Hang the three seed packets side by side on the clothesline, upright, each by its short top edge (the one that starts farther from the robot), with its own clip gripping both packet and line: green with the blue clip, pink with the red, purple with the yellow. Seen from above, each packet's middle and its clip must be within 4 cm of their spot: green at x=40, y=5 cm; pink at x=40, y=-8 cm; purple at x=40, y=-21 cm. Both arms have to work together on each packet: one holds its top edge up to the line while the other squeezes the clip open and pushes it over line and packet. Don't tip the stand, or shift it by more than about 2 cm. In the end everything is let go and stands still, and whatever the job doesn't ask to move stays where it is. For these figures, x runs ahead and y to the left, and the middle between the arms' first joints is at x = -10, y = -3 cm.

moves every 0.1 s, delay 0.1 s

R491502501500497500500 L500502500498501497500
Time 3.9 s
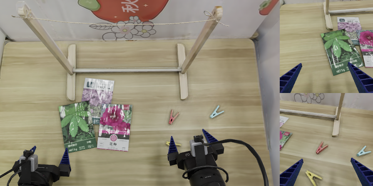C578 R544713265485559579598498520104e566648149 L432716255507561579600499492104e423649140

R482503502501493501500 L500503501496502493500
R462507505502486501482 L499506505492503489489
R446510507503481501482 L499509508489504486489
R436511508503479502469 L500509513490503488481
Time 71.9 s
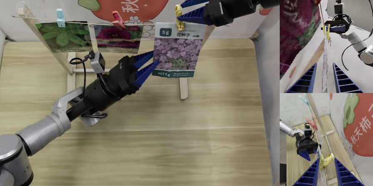C578 R528626325425565511529518594035e584601259 L515653310566437541506450413041e429657243

R498498497 L482505492501487490500
R498498496 L487502492501490493500
R498498495 L492500490501493495500
R498498495 L496497488501495496500
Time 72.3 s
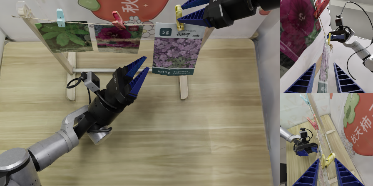C578 R528626323425565511529517594035e585601258 L510655307553431549515450414041e431664236

R498498495 L498495488500496497500
R501491496501500502511 L499496493
R504485496502500504511e508492493 L499498498e501504495
R509476496502501506510e510490490 Le503503496
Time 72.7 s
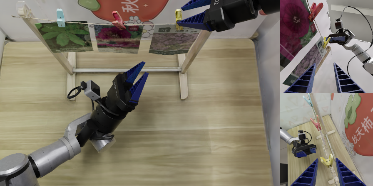C578 R528623321423563512528517594045e588600255 L509654304550430551516450415041e430666233

R512471496502501507505
R511472485502501504500 L496502490501500499500
R510477475502501501500 L492505481502500500500
R509490466 L489508477501501500507
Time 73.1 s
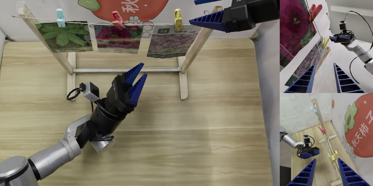C578 R533612315420558514529517594049e595598249 L508655301549429551517451415041e428667231

R511500462 L488507477500501499507
R507502471 L491505482500500500506
R502499482 L493503489
R500498492 L497500494
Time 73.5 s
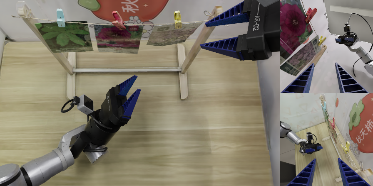C578 R536612303420558514529517594049e603597239 L504658294549429551516450415049e424669227

R500499498 L499499497e500503494
L500499498e501503495
hold
R500498500
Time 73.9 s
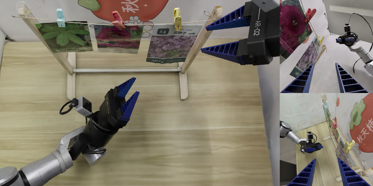C578 R536612303420559514529517594049e604597238 L504658293549429551516450415050e423670225

R500498500
hold
hold
hold
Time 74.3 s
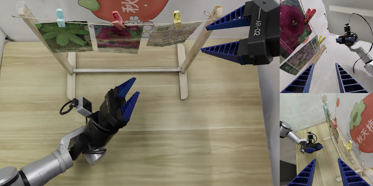C578 R536611303420558514529516594049e604596238 L504658293549429550516451415050e423670225

hold
hold
hold
hold
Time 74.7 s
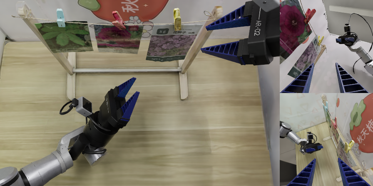C578 R536611303420558514529516594049e604596238 L504658293549429550516451415050e423670225

hold
hold
hold
hold
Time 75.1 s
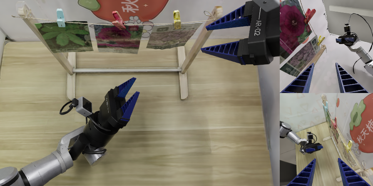C578 R536611303420558514529516594049e604596238 L504658293549429550516451415050e423670225

hold
hold
hold
hold
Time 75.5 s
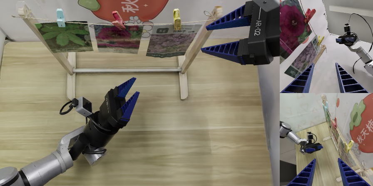C578 R536611303420558514529516594049e604596238 L504658293549429550516451415050e423670225

hold
hold
hold
hold
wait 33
done
